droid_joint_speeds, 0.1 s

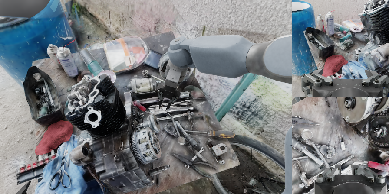R joints -124 -76 62 74 44 32 -53, 499 -79 93, -20 20 -96, 53 84 6, 25. L joints 131 -51 -110 -121 -52 34 52, 297 447 235, 74 -33 -59, -40 -92 2, 103. Camera 124 76 901, 48 -10 -87, -20 -98 0

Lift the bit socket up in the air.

[-0.41, 0.08, 0.59, 0.05, -0.66, -0.11, -0.18, 0.77, 0.00, 0.00, 0.00, 0.00, 0.00, 0.00, 0.00, 0.00]
